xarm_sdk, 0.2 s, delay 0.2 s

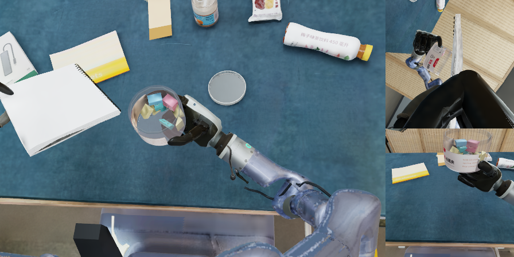R 302 -38 240, -33 46 82, 83 56 1, 95, tips -18 76 133, -25 155 140, -29 81 83, -46 75 77, -61 73 66. L 304 216 319, 18 -97 -16, 49 -5 87, 20, tips 12 96 111, 33 115 141, 31 75 86, 43 76 68, 56 77 54. Camera 24 -208 847, 39 16 -91, 8 -99 -14
right.set_servo_cartesian([301.6, -38.3, 239.8, 0.8, -34.6, -56.2])
right.set_gripper_position(770)
right.move_thumb(-17.8, 76.1, 133.4)
right.move_index(-25.0, 155.1, 139.7)
right.move_middle(-28.9, 80.7, 83.1)
right.move_ring(-46.4, 74.8, 77.5)
right.move_little(-61.1, 73.1, 66.2)
left.set_servo_cartesian([304.4, 215.7, 318.5, 100.5, 27.9, 15.7])
left.set_gripper_position(162)
left.move_thumb(11.8, 96.2, 111.0)
left.move_index(33.4, 114.6, 140.8)
left.move_middle(31.5, 75.4, 86.3)
left.move_ring(42.7, 75.9, 68.3)
left.move_little(56.3, 77.2, 54.2)

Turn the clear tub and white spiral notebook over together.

right.set_servo_cartesian([302.7, -72.1, 222.1, 0.2, -35.2, -63.5])
right.set_gripper_position(615)
right.move_thumb(-17.8, 75.8, 133.6)
right.move_index(-25.1, 154.9, 139.7)
left.set_servo_cartesian([281.6, 235.6, 290.6, 94.2, 44.7, 19.8])
left.set_gripper_position(0)
left.move_thumb(12.0, 95.9, 111.7)
left.move_index(33.4, 114.2, 140.6)
